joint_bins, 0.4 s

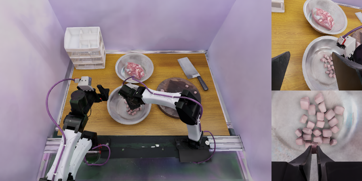R joints 61 114 86 -42 13 30, 224 57 64, 34 18 -92, 48 -88 0, 9. L joints -11 30 36 -19 4 -17, 251 236 247, 94 -25 -25, -17 -94 30, 86. Camera -169 45 965, 50 -1 -87, -1 -100 0

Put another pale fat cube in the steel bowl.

130 135 128 135 128 126 0 128 128 128 128 128 128 255
